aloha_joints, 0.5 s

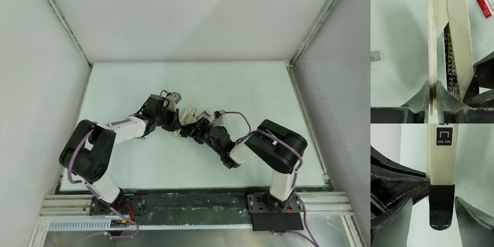R joints 46 111 31 64 8 69, 305 28 68, 75 60 -26, 6 -46 -89, 54. L joints -27 99 50 5 22 -7, 332 65 58, 43 -63 -65, -57 -75 35, 8. Camera -104 35 867, 48 0 -88, -1 -100 -1
[-0.472, 1.735, 0.864, 0.084, 0.378, -0.129, 0.09, 0.799, 1.936, 0.545, 1.125, 0.132, 1.210, 0.64]

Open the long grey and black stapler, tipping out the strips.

[-0.470, 1.729, 0.864, 0.085, 0.380, -0.133, 0.00, 0.775, 1.913, 0.544, 1.050, 0.019, 1.213, 0.63]
